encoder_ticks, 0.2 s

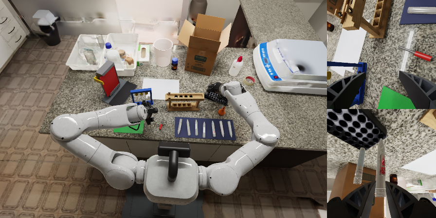R joints 15 -38 -26 -73 -86 -30 -12, 661 -244 143, 67 36 -65, -47 88 0, 16. L joints -60 -36 60 -133 -79 39 2, 414 141 120, 55 -22 -80, -82 -29 -49, 70. Camera -166 30 1079, 54 3 -84, 8 -100 1
2221,1615,1754,1222,1074,1704,1913,16,1365,1638,2725,531,1145,2494,2068,70

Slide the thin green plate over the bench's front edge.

2221,1615,1754,1222,1074,1704,1913,0,1331,1626,2786,560,1301,2442,1936,70
